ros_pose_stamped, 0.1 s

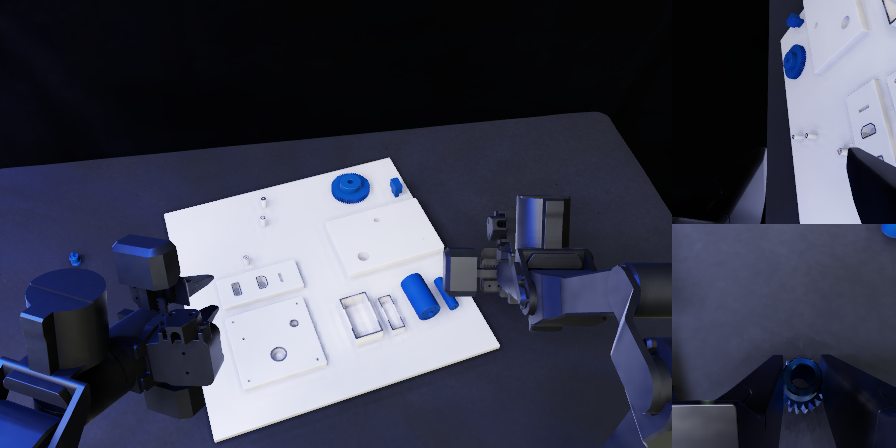R 376 -309 34, 70 -11 -71, -15 -99 1, 13. L 278 80 184, 73 -56 -39, -47 0 -88, 33. Camera -109 -10 734, 65 -8 -76, -14 -99 -1
right_pose: {position: {x: 0.3762, y: -0.3093, z: 0.0340}, orientation: {x: 0.921, y: -0.070, z: 0.382, w: 0.033}}
right_gripper: {position: 0.0128}
left_pose: {position: {x: 0.2780, y: 0.0804, z: 0.1841}, orientation: {x: -0.473, y: 0.687, z: -0.525, w: 0.169}}
left_gripper: {position: 0.0327}

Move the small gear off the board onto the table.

right_pose: {position: {x: 0.3763, y: -0.3090, z: 0.0232}, orientation: {x: 0.921, y: -0.067, z: 0.382, w: 0.031}}
right_gripper: {position: 0.0081}
left_pose: {position: {x: 0.2780, y: 0.0804, z: 0.1842}, orientation: {x: -0.473, y: 0.687, z: -0.525, w: 0.169}}
left_gripper: {position: 0.0336}
